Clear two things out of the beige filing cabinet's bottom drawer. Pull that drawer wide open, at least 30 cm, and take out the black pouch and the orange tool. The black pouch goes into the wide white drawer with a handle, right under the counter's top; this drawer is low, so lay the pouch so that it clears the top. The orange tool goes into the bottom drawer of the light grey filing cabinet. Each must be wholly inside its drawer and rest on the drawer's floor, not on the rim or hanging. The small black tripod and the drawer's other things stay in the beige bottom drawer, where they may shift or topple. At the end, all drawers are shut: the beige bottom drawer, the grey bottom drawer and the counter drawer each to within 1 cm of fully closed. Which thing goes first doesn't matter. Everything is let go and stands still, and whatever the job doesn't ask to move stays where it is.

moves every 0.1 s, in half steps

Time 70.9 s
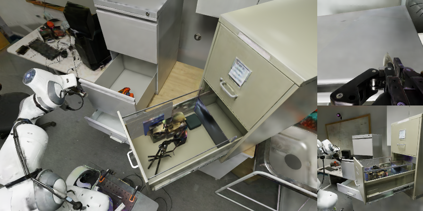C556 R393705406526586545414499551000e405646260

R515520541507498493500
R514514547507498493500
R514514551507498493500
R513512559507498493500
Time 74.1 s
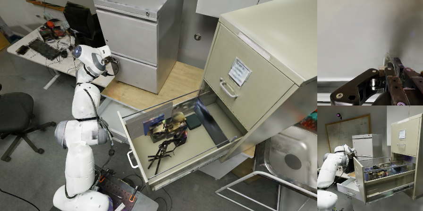C556 R427708485538569562415500553000e420672327

R508496549504496496500
R510496553506494496500
R512496555508492497500
R512496555508492497500
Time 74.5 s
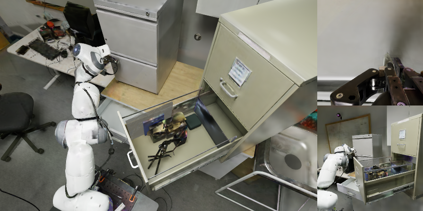C556 R427708485539570559416502554000e419674328

R512496555510492499500
R512496555510492499500
R512496555512490499500
R512496555512490499500
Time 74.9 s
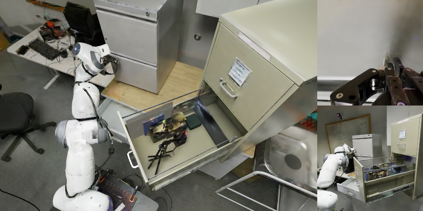C556 R427708485540571559416502554000e419674328

R512496555512490499500
R512496555512490499500
R512496555512490499500
R509490543512490499500
R508484531510492501500
R502466494506492502500
R497448460502492504500
R494430421498492506500
R489426383492492505500
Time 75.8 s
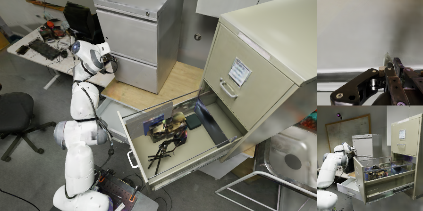C556 R426702482536571560415498553000e420670324

R495430359486494505540
R506440346484496505540
R543450345482502505540
R574458347482506505540
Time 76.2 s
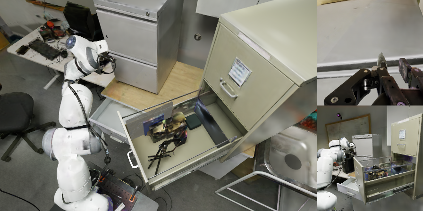C556 R429690464532577556416496554023e420658310

R608464352482510505537
R628468360482512505529
R637468365484512505521
R639468369484512505513
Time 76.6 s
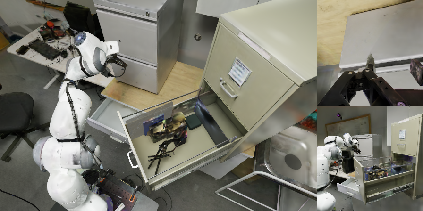C556 R449682445532582547421496561054e421651297

R639466371484512505500
R635464372484512505500
R632462376485512507500
R632462380485512507500
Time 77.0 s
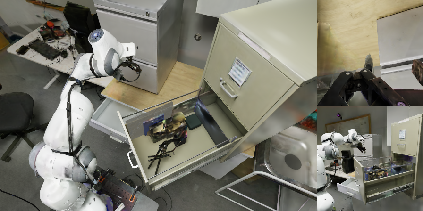C556 R471676427533586538427497568057e422649289

R632460384485512509500
R631458388485512509500
R629464390485512509500
R627470390487512511500
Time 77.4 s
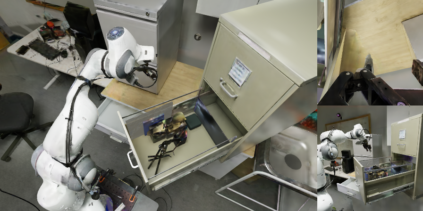C556 R492670408531590529434499575057e424648285

R622486385487510511500
R616498381489510511500
R612508377489510513500
R609514372489510513500
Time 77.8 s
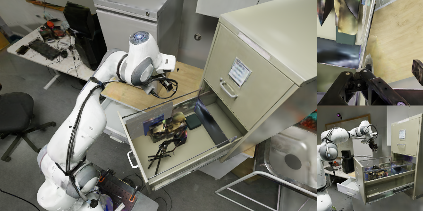C556 R511669388527594522441499581057e428648283

R607516368489512513500
R607516368489512511500
R605518370491512513500
R606520374491510513500
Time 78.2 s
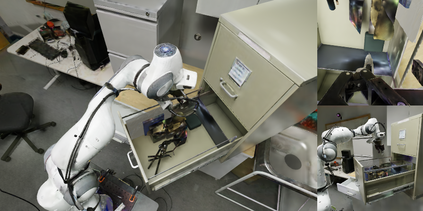C556 R528672366523596515449499586057e431648281

R597536395489508515500
R591554417489508517500
R572584454486506521500
R560606479484504525500
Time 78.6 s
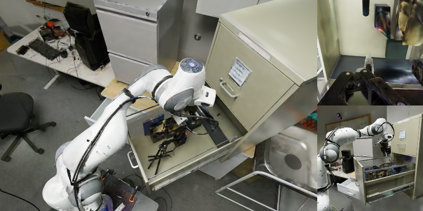C556 R539680351514599508454499589057e437650282

R546614500484502525500
R537612509486500525500
R529586510490500519500
R523560508493498513500
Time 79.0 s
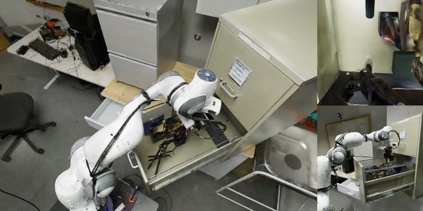C556 R543697351502600501456500590057e446654287

R518528505495498508500
R512508503
R510498503
R508496501
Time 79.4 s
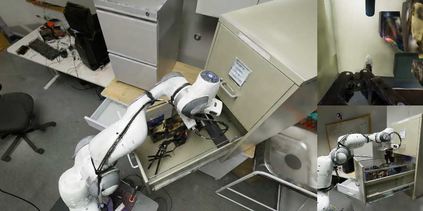C556 R544699351500600500456500590057e448656288

R508498501
R510502501
R510504503
R508504503
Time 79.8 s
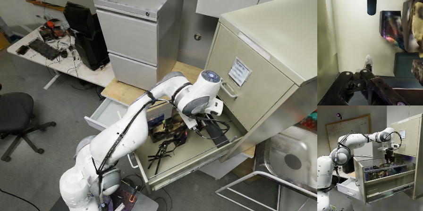C556 R545699351500600500456500590057e449656289

R504502504
hold
hold
hold
